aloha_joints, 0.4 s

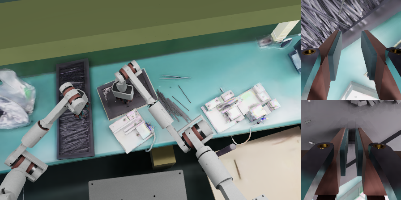R joints 155 -108 -118 -38 18 102 51, 554 -3 16, 1 0 -100, -33 -94 0, 8. L joints -126 -86 140 -96 -33 115 -113, 506 183 68, -1 0 -100, 82 -58 -1, 22. Camera 136 -65 1342, 30 -4 -95, -11 -99 1
[-2.199, -1.508, 2.449, -1.676, -0.571, 2.009, -1.967, 0.28, 2.700, -1.880, -2.056, -0.668, 0.316, 1.777, 0.894, 0.10]

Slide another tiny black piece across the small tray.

[-2.199, -1.508, 2.449, -1.676, -0.571, 2.009, -1.967, 0.31, 2.700, -1.880, -2.056, -0.668, 0.316, 1.777, 0.894, 0.21]
